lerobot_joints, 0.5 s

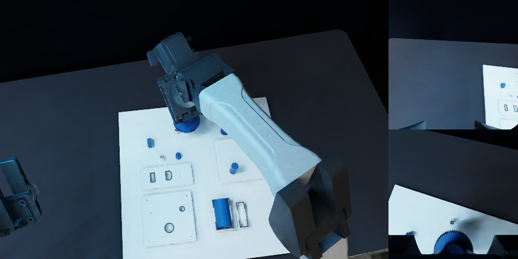R joints 20 136 127 -55 3 8, 496 -68 85, 42 10 -90, 20 -98 -1, 30. L joints -1 71 72 -41 0 -1, 339 247 244, 77 -1 -64, 0 -100 1, 73. Camera 152 -4 769, 41 -10 -91, -23 -97 0
{"right_j1.pos": 20.5, "right_j2.pos": 136.3, "right_j3.pos": 127.2, "right_j4.pos": -55.3, "right_j5.pos": 3.3, "right_j6.pos": 8.2, "right_grip.pos": 40, "left_j1.pos": -0.8, "left_j2.pos": 71.3, "left_j3.pos": 72.2, "left_j4.pos": -40.7, "left_j5.pos": 0.0, "left_j6.pos": -0.7, "left_grip.pos": 99}

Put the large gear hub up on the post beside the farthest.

{"right_j1.pos": 23.3, "right_j2.pos": 138.9, "right_j3.pos": 129.5, "right_j4.pos": -55.4, "right_j5.pos": 5.4, "right_j6.pos": 11.5, "right_grip.pos": 23, "left_j1.pos": -0.8, "left_j2.pos": 71.3, "left_j3.pos": 72.2, "left_j4.pos": -40.7, "left_j5.pos": 0.0, "left_j6.pos": -0.7, "left_grip.pos": 99}
